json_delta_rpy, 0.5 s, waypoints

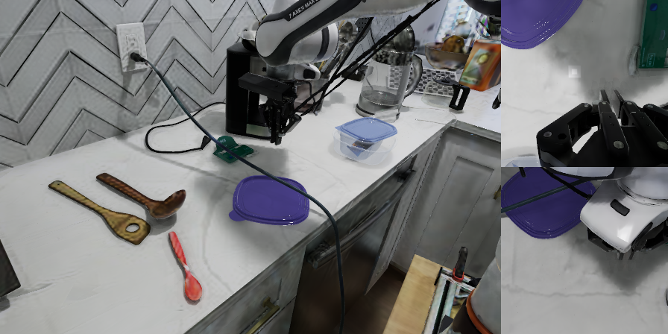R 560 -195 51, -2 5 -100, 99 -15 -3, 13. Camera 155 511 468, 48 -70 -53, -80 -59 6

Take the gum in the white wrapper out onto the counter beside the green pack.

{"arm": {"position": {"x": 35.7, "y": 12.5, "z": -11.2}, "rotation": {"roll": -2.6, "pitch": -1.1, "yaw": 1.4}, "grip": 0.29}}
